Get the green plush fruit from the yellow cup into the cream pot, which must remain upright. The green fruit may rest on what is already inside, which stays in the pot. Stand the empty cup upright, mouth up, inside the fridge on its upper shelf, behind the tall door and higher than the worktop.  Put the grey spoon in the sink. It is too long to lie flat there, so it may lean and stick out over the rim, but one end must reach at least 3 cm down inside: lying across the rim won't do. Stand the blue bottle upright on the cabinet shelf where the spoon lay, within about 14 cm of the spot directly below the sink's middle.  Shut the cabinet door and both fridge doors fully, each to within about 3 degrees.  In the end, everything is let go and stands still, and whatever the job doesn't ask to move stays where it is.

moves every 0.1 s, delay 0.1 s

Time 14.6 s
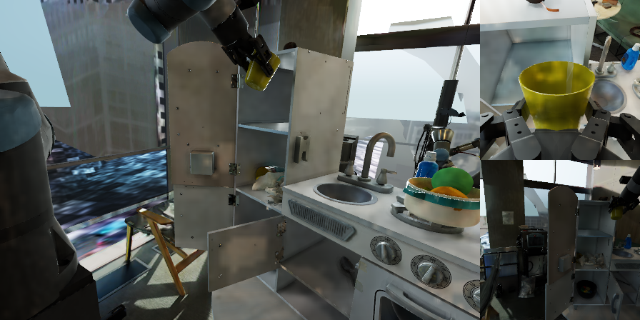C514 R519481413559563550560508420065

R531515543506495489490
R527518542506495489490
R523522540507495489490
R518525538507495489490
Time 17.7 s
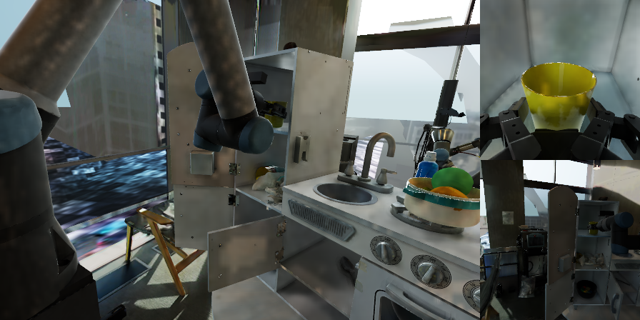C514 R534508447566526571573500432077

hold
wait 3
R494500494498499502500
R480500480494499508500
R461503461489499514500
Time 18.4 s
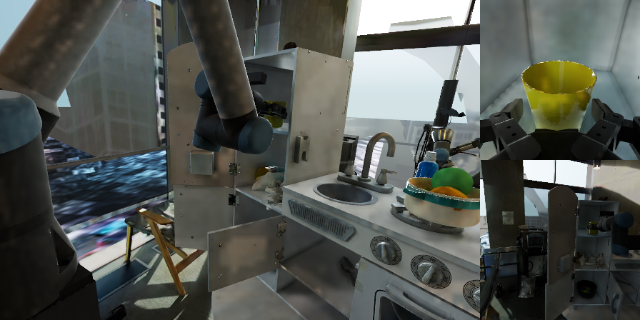C514 R533509445565529570574500432084

R445507446487499517500
R441512444487499517500
R454511458491499512500
R477505479496499506500
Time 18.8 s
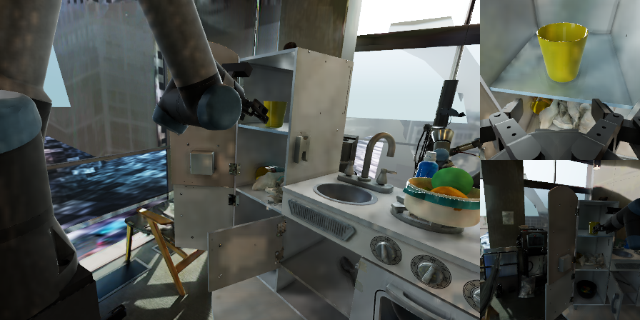C514 R515512428556551565574504433084

R495501494
hold
hold
hold
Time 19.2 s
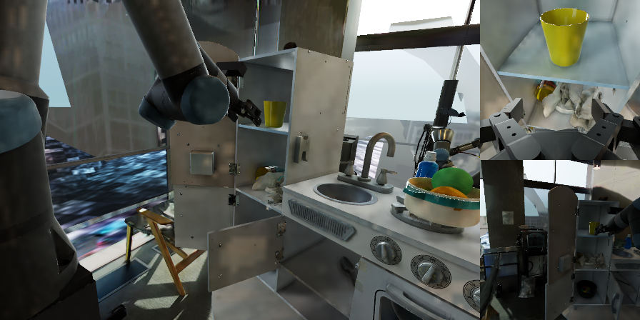C514 R511513425554554565575505434084

hold
R501496500
R504487503
R507472507
R510456511
R510442511
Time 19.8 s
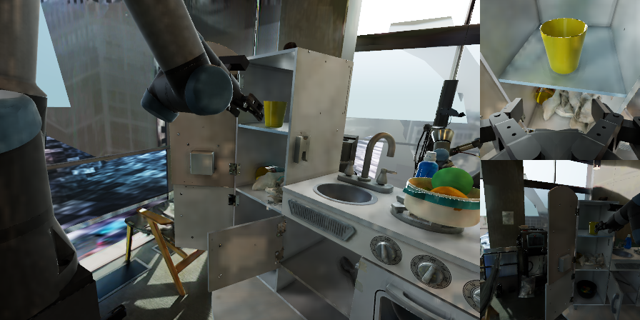C514 R513508426553555564575505434084

R508431510
R503423506
R497418502
R491418496500499500500
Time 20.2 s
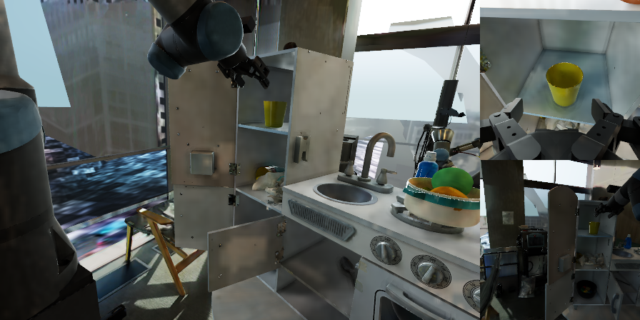C514 R515484429553555564575505434084

R486423492
R484433490
R485447491
R489466493
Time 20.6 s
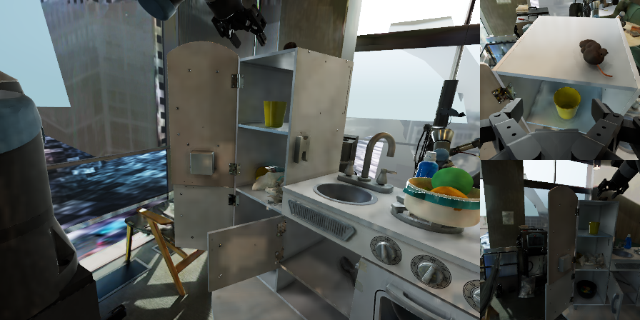C514 R511458427553555565575505434084

R494484497
R498495499
R500498500
hold
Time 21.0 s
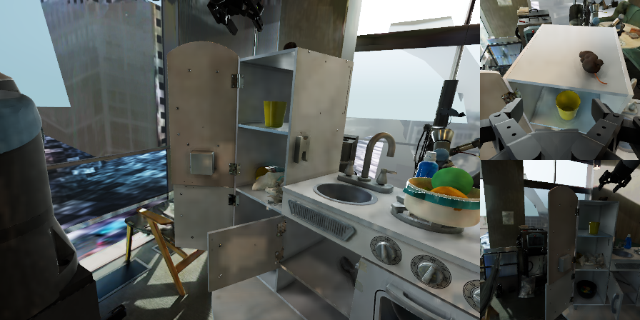C514 R509452425553555565575505434084

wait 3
R500498504500500501500
R499495513498498502500
R497492526495496504500
R493490539493495506500
R489488549490494508500
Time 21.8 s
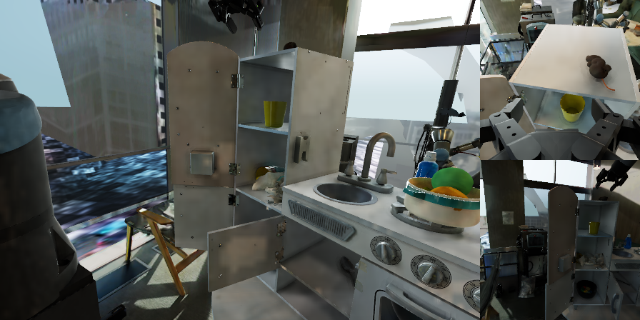C514 R508450431549559564577506436084

R483488557489492509500
R476488561487491509500
R467490563486490509500
R460492561484491508500
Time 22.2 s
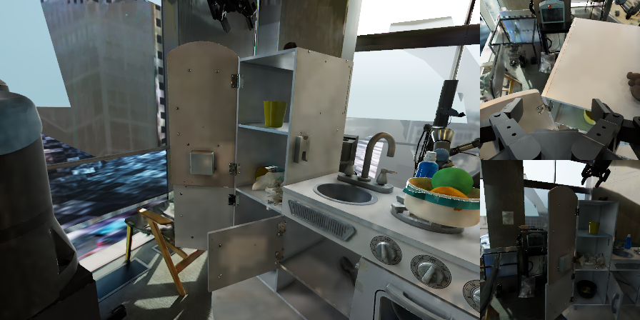C514 R501445451536572559582506443084

R455494557484490507500
R454497550485491505500
R455499542487491504500
R459501533488493503500
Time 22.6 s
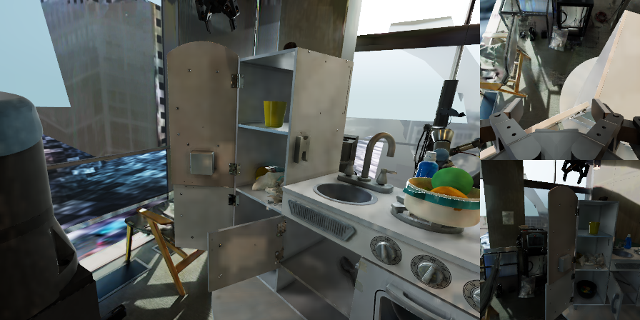C514 R485442470523585548588502453084

R467502524491495502500
R479502514494497501500
R490503506497499501500
R497503502
